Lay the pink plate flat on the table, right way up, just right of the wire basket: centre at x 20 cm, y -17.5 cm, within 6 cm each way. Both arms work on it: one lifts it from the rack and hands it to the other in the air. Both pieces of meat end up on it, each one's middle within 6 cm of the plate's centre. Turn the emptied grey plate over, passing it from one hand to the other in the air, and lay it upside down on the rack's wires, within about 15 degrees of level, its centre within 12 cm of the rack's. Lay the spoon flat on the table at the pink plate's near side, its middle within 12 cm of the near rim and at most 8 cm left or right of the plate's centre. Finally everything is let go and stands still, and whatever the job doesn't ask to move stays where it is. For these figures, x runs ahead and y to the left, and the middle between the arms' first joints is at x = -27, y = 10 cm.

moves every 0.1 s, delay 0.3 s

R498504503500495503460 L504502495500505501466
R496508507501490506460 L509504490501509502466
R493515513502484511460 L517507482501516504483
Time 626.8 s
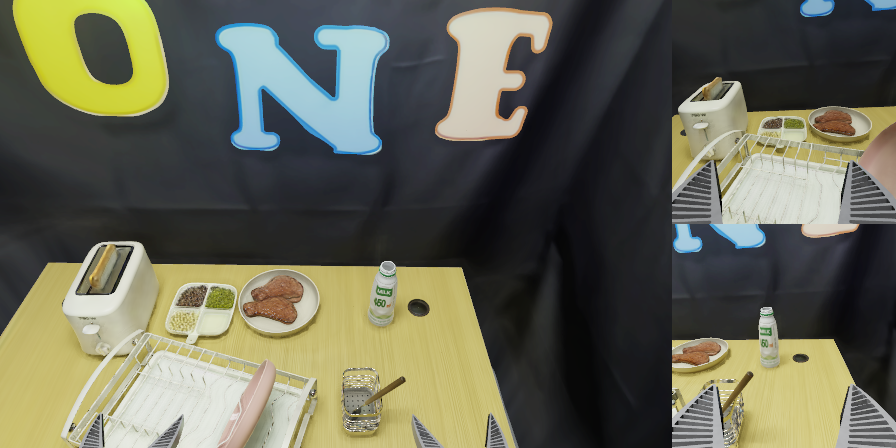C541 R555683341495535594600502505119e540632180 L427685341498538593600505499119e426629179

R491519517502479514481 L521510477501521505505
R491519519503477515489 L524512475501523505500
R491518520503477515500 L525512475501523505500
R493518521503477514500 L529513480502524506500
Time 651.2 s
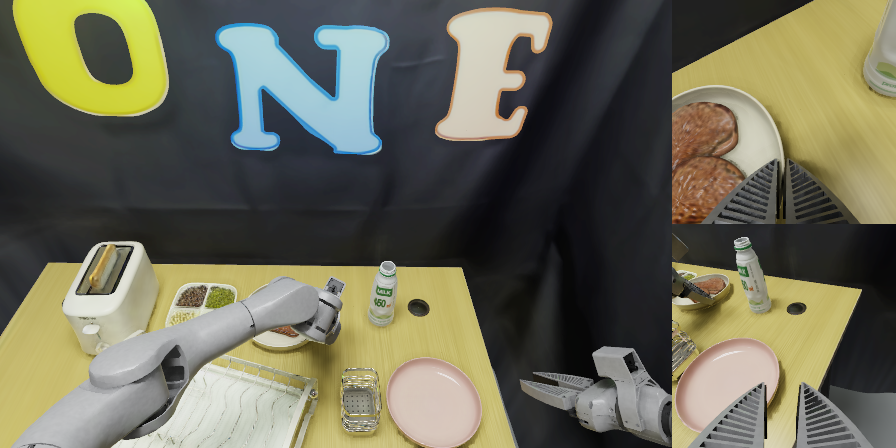C541 R603699367455565561586514549030e615636235 L500732419500585552590523463005e439624331

L504501496
hold
hold
L500499500499499500540
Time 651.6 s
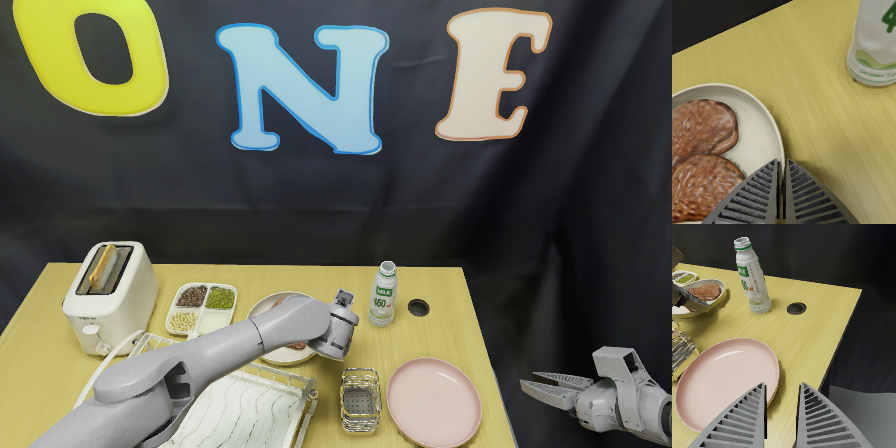C541 R603699367455565561586514549030e615636235 L503733412497585553592523468005e439629329

L500499500499499500540
L500499501500500500540
L500499501500500500540
L500499501500500500540
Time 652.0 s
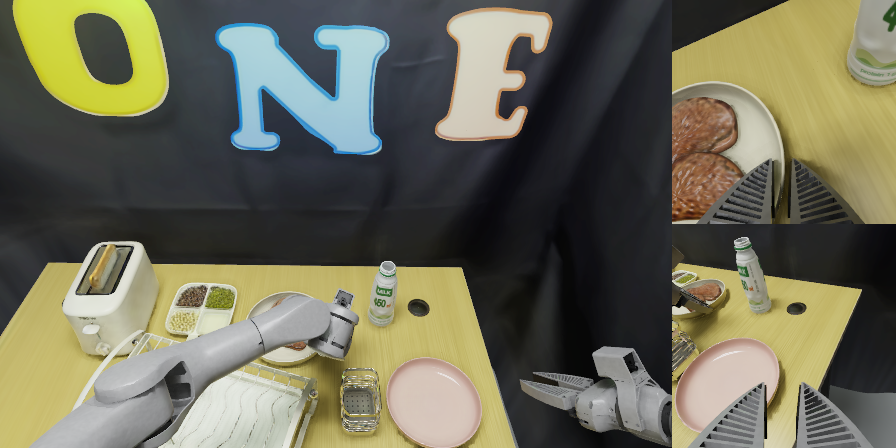C541 R603699367455565561586514549030e615636235 L503733412497585552592523469026e440629329

L500499501500500500540
L500500500500500500537
L500500500500500500524
L500500500500500500510
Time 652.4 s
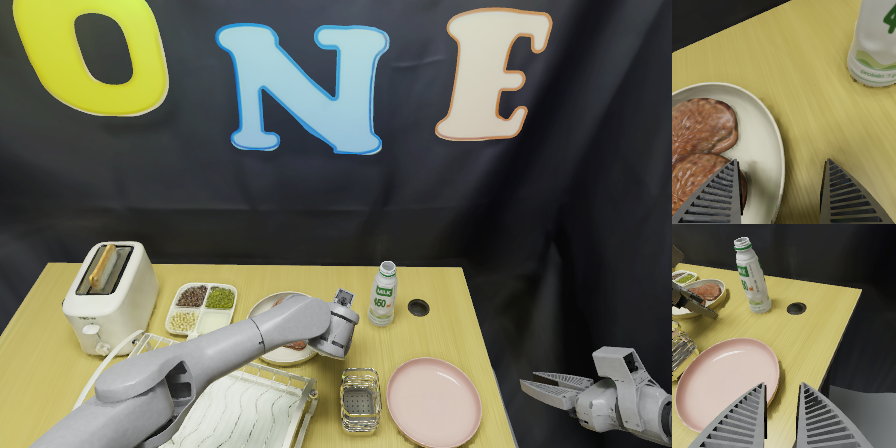C541 R603699367455565561586514549030e615636235 L503733412497585552592523469086e440628329

hold
hold
hold
hold
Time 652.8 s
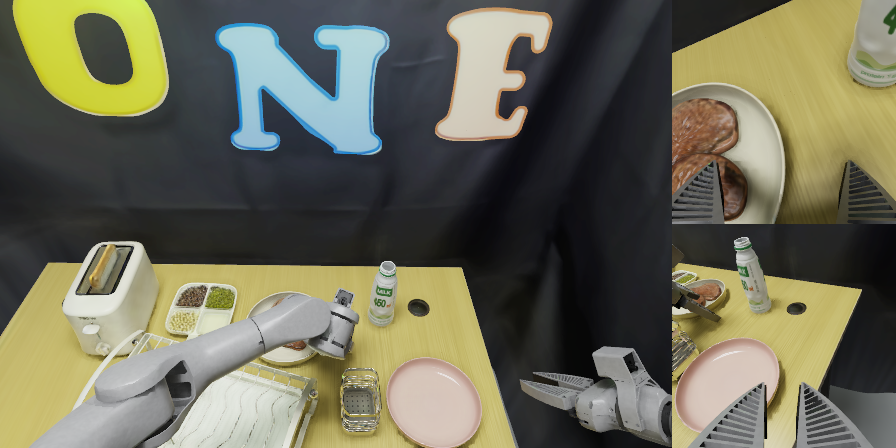C541 R603699367455565561586514549030e615636235 L503733412497585552592523469115e440628329

L502488499
L504475499
L494468506501503497500
L477455528505504494500
L462473527503507491500
L452489526502509489500
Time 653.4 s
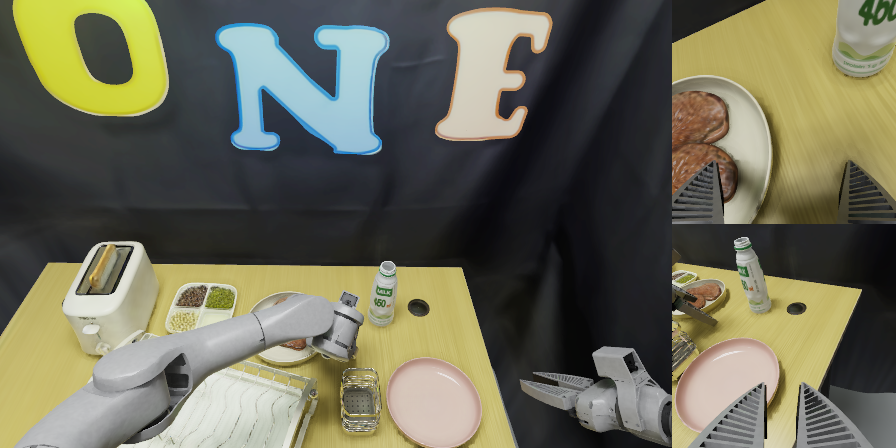C541 R603699367455565561586514549030e615636235 L505729409498587550592521466115e438623331

L444503528502509489500
L445513527501509489500
L457514519501506492500
L467509515501503494500
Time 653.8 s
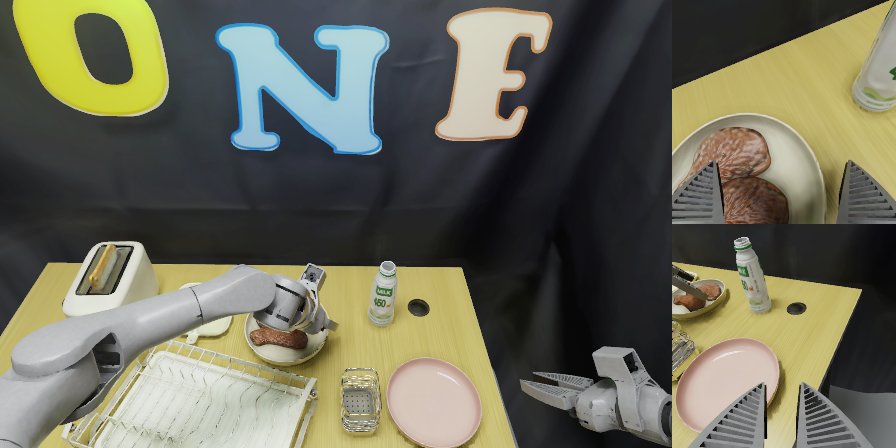C541 R603699367455565561586514549030e615636235 L493720420517583553589510456115e418615331

L485505507500501497500
L492503503
hold
hold
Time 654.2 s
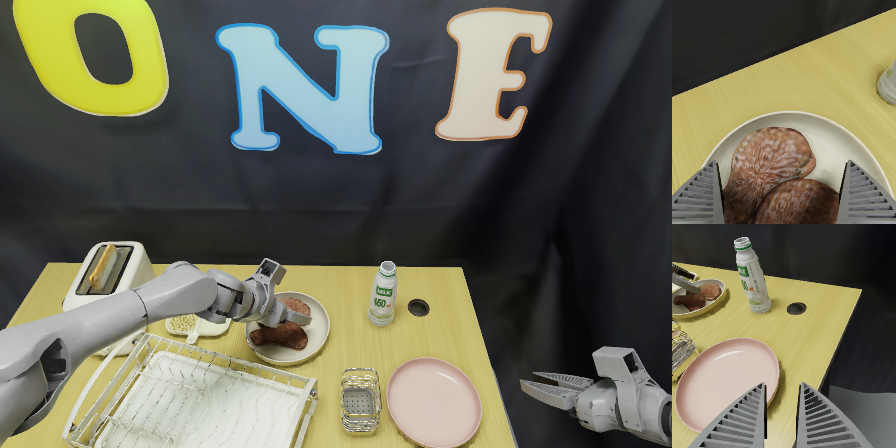C541 R603699367455565561586514549030e615636235 L479724427530580551586501448115e407614327

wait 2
L502512505493501507500
L505522509486503513500
L513517513491503509500
L515513513497501503500
L509512506
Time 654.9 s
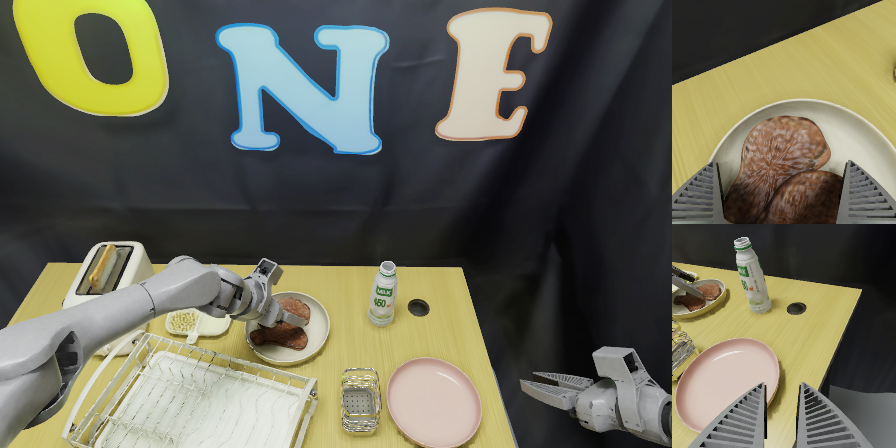C541 R603699367455565561586514549030e615636235 L477729428525585545586502448115e413613329

L505508502
L501507500
L501506500
L501503500
